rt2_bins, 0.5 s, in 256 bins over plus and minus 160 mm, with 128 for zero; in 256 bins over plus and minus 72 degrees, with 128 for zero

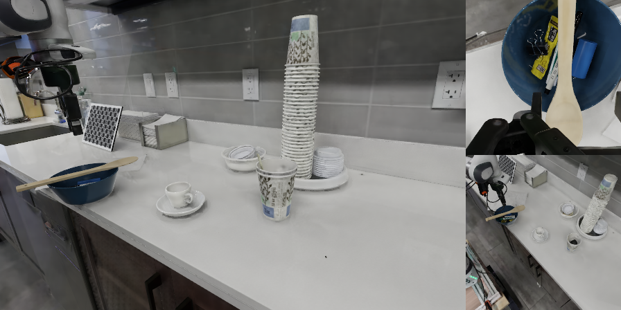R 420 169 192, 2 0 -100, 26 97 1, 65. Camera 143 -568 332, 75 58 -33, 60 -80 -5

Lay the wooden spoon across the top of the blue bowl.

0 128 128 128 128 128 128 67
